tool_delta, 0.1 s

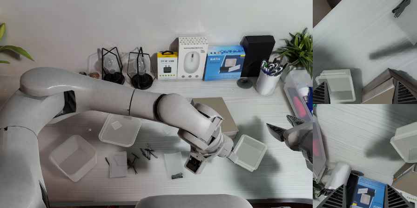R 401 751 574, -10 56 82, -93 25 -28, 63. L 189 774 486, 31 87 38, -78 0 62, 110. Camera 891, -1 75 66, 100 1 0

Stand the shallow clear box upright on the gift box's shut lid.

R510432506504501527502 L468461520499499498506
